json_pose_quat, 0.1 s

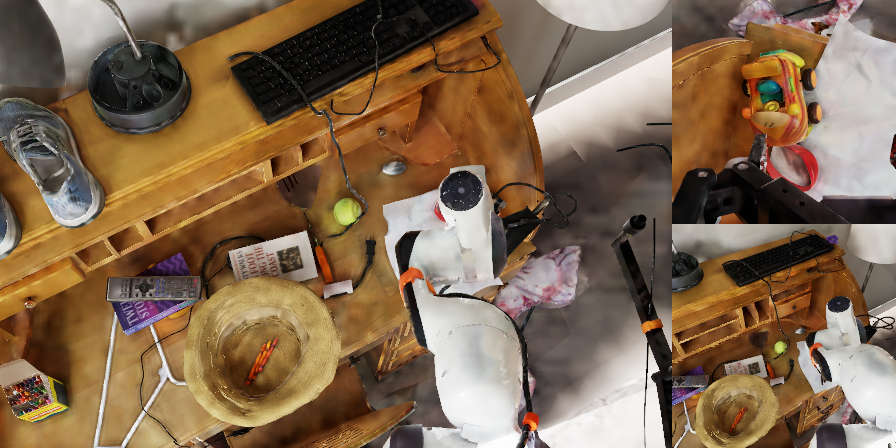R 464 -628 150, -4 -34 -94, -4 94 -34, 84. Camera 255 -60 1403, 30 -27 -91, -66 -75 0
{"arm": {"position": [0.464, -0.628, 0.150], "rotation": [0.022, 0.017, -0.984, 0.174], "gripper": 0.084}}

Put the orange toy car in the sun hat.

{"arm": {"position": [0.470, -0.661, 0.127], "rotation": [0.022, 0.056, -0.978, 0.201]}}
